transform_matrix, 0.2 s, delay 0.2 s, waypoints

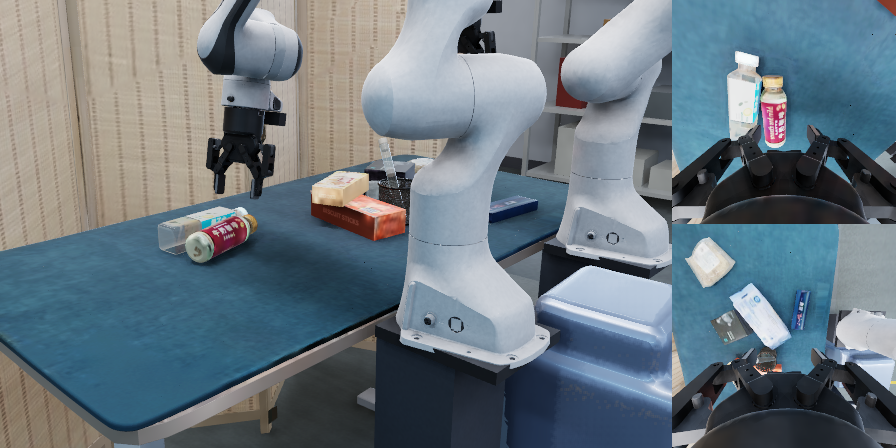R 322 -250 300, -3 -2 -100, -100 -2 3, 85. L 493 230 116, -6 21 -97, -96 -27 0, 72. Camera -563 1081 481, 65 -69 -30, -73 -69 0
right matrix: 0.020 -0.999 -0.031 0.322 -1.000 -0.019 -0.024 -0.250 0.023 0.032 -0.999 0.300; gripper: 0.085
left matrix: 0.264 -0.963 -0.060 0.493 -0.938 -0.271 0.215 0.230 -0.223 0.000 -0.975 0.116; gripper: 0.072

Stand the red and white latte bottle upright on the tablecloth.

left matrix: 0.262 -0.962 -0.074 0.503 -0.924 -0.272 0.267 0.252 -0.277 -0.001 -0.961 0.102
